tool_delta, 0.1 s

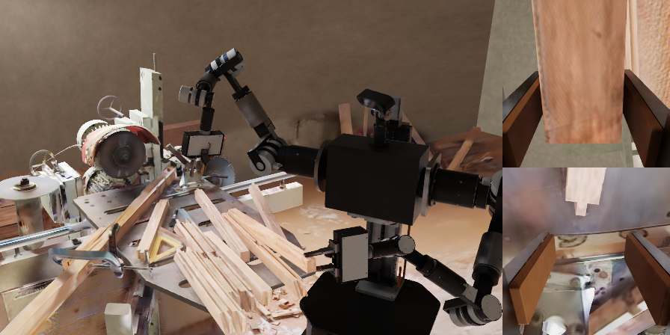R -200 707 1878, -20 97 11, -86 -12 -50, 39. L 155 734 1271, -96 2 -29, 5 99 -9, 38. Base. Head -35 31. Camera 808, 0 34 94, 100 0 0

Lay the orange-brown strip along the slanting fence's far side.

R570528464500504507501 L500500500500500500495 B500500498 E501500
